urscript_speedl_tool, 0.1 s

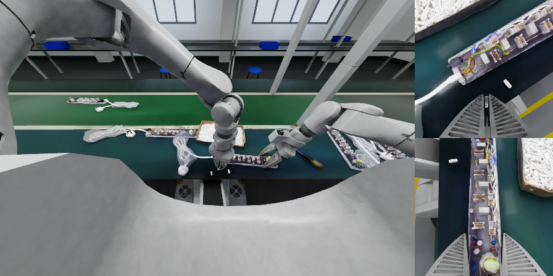R 304 549 334, -34 94 4, 10 0 99, 62. L 62 528 286, 0 100 -1, 82 -1 -58, 6. Base. Head 0 48. Camera 568, 0 74 67, 100 0 0

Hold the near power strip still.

speedl(in_tool([-0.003, -0.001, -0.002, 0.00, 0.00, 0.00]), a=5) # right
rq_move(145) # right
speedl(in_tool([0.075, -0.041, -0.097, -0.04, 0.08, 0.85]), a=5) # left
rq_move(252) # left
set_base([0.000, 0.000, 0.00])
set_head([0.00, 0.00])
